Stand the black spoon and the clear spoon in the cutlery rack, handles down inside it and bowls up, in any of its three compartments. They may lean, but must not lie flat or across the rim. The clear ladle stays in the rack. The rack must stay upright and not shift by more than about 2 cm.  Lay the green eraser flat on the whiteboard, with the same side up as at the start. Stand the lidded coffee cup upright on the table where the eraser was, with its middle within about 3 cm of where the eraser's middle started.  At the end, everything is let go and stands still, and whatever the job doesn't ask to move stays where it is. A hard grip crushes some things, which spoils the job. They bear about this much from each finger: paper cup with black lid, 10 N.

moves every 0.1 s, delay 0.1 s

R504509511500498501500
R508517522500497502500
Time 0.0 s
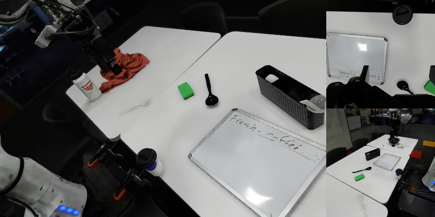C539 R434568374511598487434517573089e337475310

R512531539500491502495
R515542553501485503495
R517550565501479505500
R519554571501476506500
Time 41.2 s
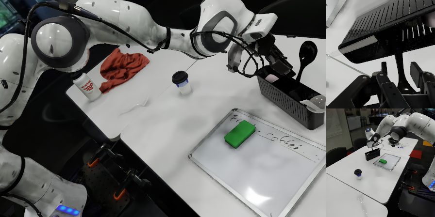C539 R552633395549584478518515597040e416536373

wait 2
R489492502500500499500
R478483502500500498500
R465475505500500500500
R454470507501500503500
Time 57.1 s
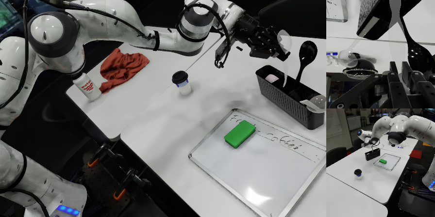C539 R549619396558563449566500575015e408539383

R503544509
R504538509
R504530509
R503524509
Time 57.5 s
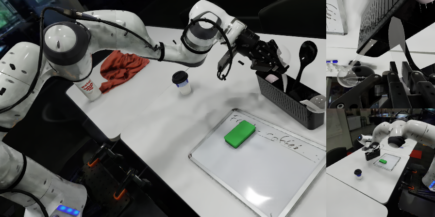C539 R548630396558563448566500575015e410546383

R501515508499498499490
R500508506
R500505506499498500527
R500504505499498500527
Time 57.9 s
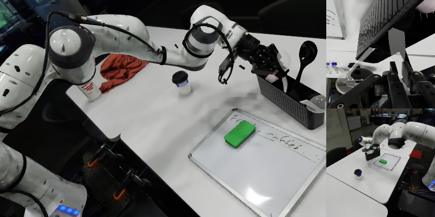C539 R548634397558563449566500575015e410548382

R500504505499498500527
R500504505499498500518
R500504505499498500510
R500504504
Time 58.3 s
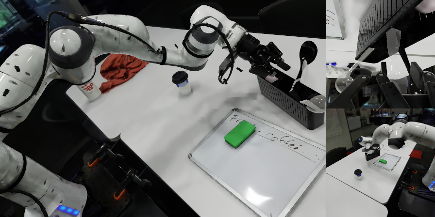C539 R548634397558563449566500575041e410548382

R499504504
R499503503
R500502502
hold
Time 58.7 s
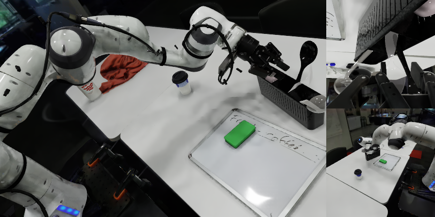C539 R548635398559563449565500576042e410549383

hold
hold
hold
hold
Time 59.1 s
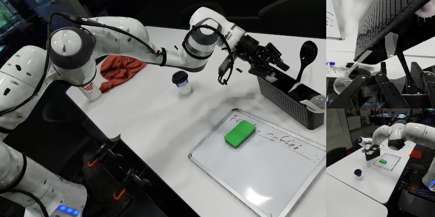C539 R548635398559562449565501576042e409550383

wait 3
R492493504
R485486509499501499500
R478479515
R471475518500501501500
